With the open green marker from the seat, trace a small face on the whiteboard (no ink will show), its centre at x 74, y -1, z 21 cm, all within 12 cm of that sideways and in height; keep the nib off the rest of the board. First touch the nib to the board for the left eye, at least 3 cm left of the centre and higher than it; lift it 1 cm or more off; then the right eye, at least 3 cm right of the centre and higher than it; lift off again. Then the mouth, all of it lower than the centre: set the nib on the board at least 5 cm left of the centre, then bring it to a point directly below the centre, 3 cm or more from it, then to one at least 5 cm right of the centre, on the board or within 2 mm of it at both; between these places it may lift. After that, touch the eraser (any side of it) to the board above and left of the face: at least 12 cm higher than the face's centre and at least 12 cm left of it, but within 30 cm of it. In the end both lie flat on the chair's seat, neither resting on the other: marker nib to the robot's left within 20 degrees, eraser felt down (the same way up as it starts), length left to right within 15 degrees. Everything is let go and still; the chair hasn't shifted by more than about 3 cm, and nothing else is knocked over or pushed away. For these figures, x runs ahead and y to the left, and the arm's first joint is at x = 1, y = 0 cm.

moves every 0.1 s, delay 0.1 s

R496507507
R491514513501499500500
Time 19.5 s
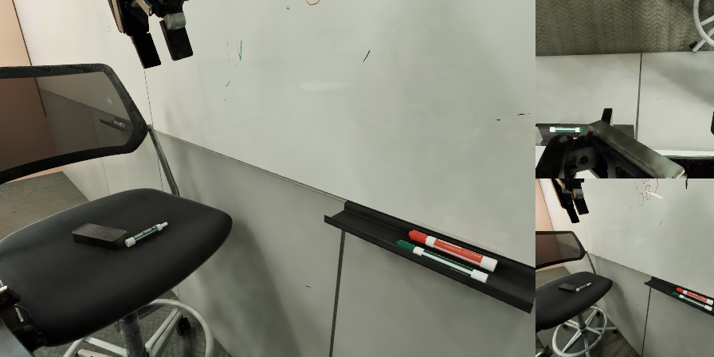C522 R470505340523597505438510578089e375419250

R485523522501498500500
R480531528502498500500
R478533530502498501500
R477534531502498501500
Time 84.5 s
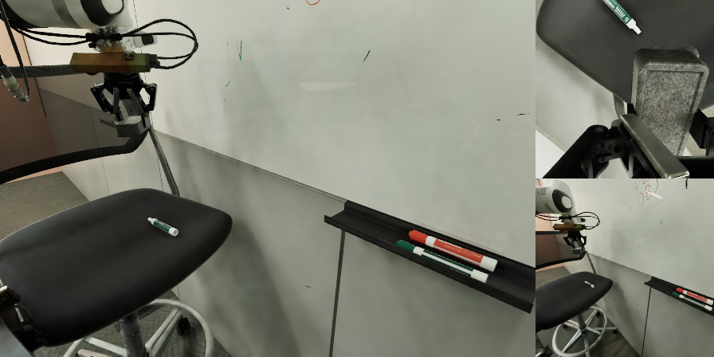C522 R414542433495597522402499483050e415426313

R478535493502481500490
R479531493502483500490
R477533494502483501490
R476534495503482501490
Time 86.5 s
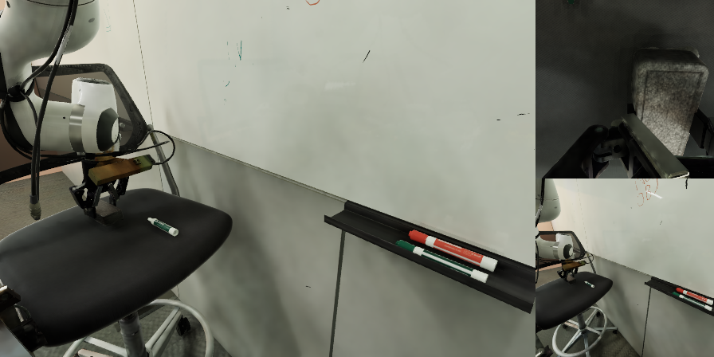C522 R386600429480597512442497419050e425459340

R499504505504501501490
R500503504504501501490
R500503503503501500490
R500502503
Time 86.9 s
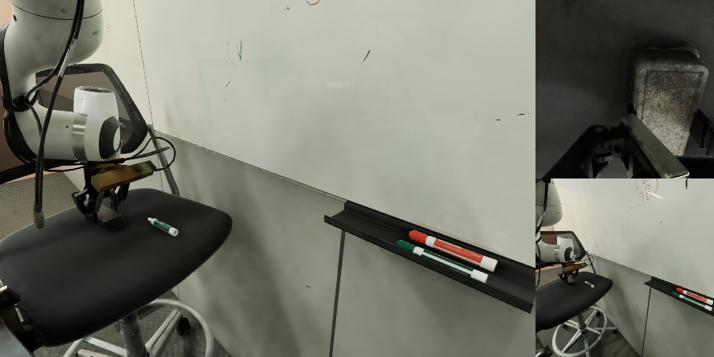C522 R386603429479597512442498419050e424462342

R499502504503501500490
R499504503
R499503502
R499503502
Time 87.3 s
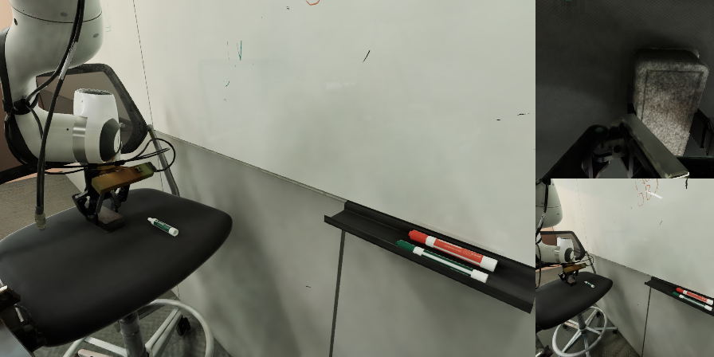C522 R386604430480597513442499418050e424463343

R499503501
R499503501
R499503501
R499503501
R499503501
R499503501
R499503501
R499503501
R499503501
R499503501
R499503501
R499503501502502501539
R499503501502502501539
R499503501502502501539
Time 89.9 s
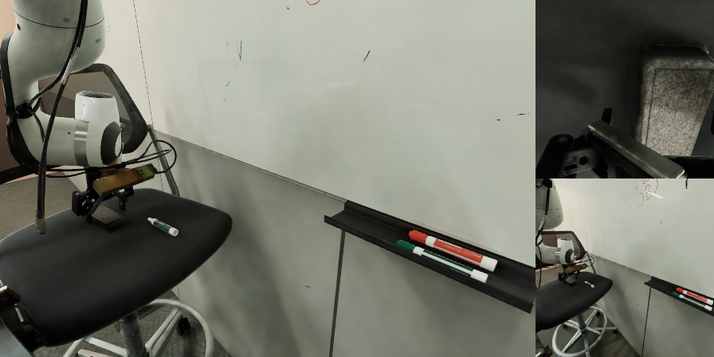C522 R385605431479596515441500419089e424464343

R499481496
R500465497
R501453498
R502444497
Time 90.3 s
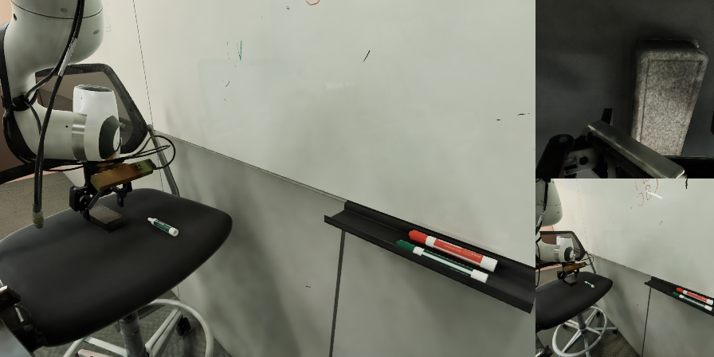C522 R385600431478596515441499419089e425460341

R502440496
R502446494
R502453494
R502471494
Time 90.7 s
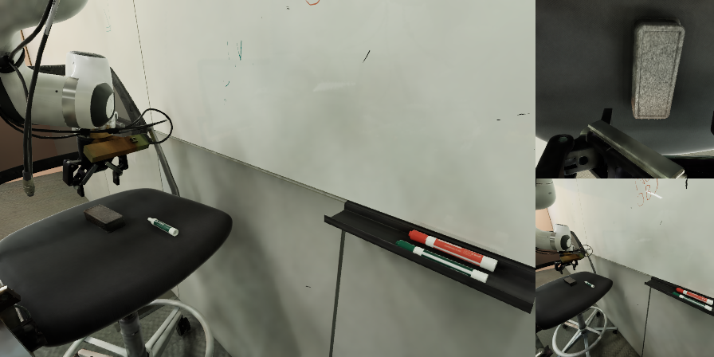C522 R385583432479597515441499420089e425450335

R502485496
R501495497
hold
hold
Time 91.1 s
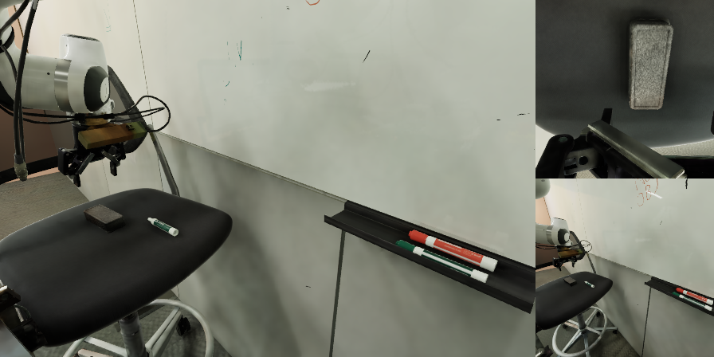C522 R385578430480597514440499420089e425445331

R500499503
R500499503
R500499503
R500499503
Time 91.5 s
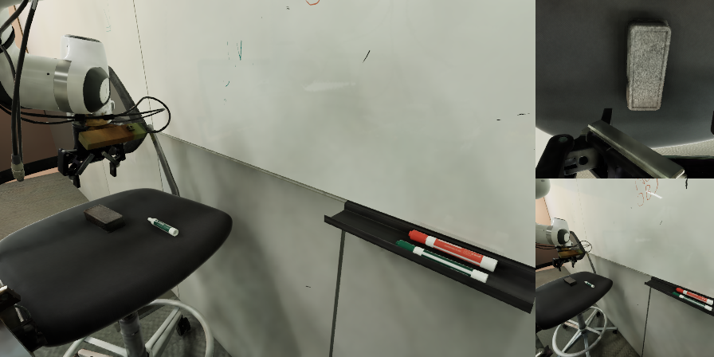C522 R385578429479597514441499419089e425445331

R500499503
R500499503
R500499503
R500500503
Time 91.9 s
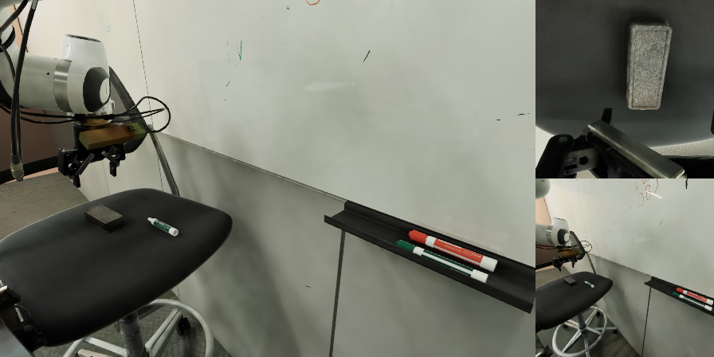C522 R385578430479597514441499419089e425445331

hold
hold
hold
hold
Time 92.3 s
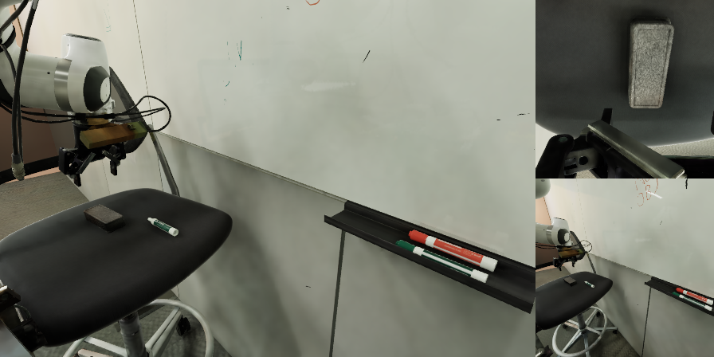C522 R386577430479597515441499419089e425445331

hold
hold
hold
hold
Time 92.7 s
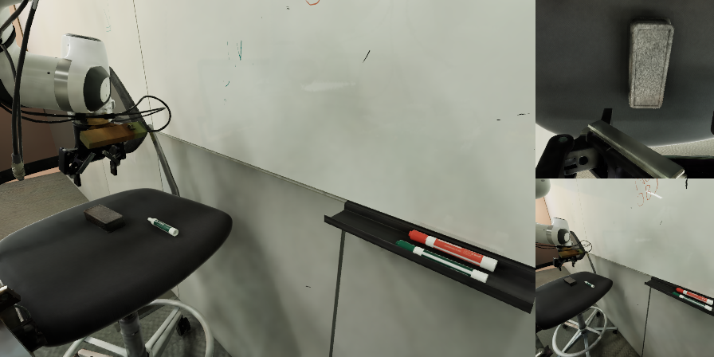C522 R386577430479597514441499419089e425445331

hold
hold
hold
hold
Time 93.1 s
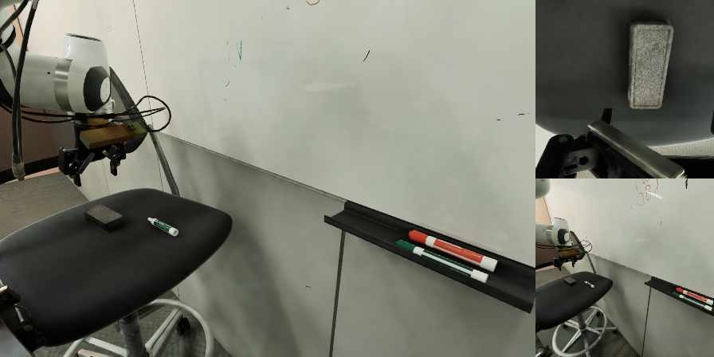C522 R386577430479597514441499419089e425445331

hold
hold
hold
hold
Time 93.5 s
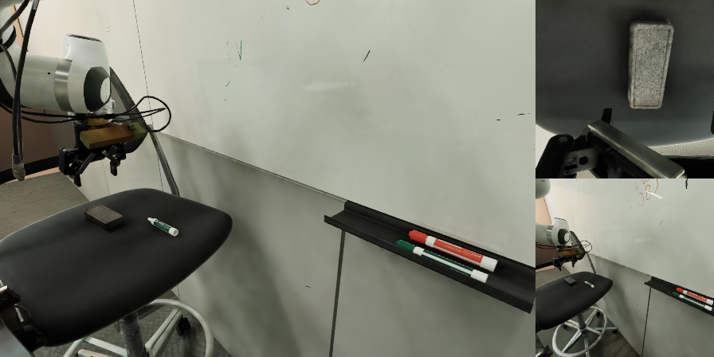C522 R385577430479597514441499419089e425445331

done
